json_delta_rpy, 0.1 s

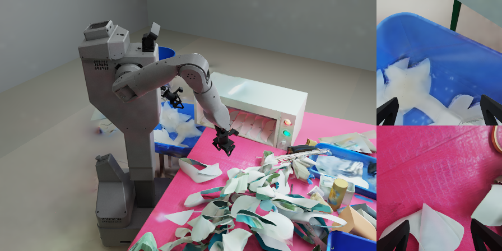R 511 -231 140, 13 15 -98, 67 -74 -3, 68. L 250 450 45, 71 14 -69, 20 -98 0, 90. Base. Camera 319 -1688 1315, -1 83 -56, 100 1 0

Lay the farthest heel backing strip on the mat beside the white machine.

{"right": {"position": {"x": 10.7, "y": 7.7, "z": -0.2}, "rotation": {"roll": 1.3, "pitch": -1.2, "yaw": 0.8}}}
